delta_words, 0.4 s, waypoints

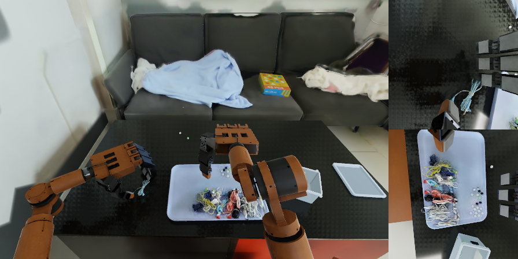R 79 507 436, -16 91 -37, -82 -34 -47, 114, tips -129 -30 147, -227 -163 110, -204 -195 108, -176 -221 95. L -242 637 450, -7 100 -8, 20 9 98, 69, tips -132 53 134, -166 136 126, -138 160 125, -109 182 117. Base. Camera 668, 0 61 79, 100 0 0

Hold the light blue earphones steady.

R tipaway 0t500500500i501500501m500500500r501501501 L left 1 up 18 away 2 tipaway 0 close 1t500499501i499501500m500500500r500500500 B500500500
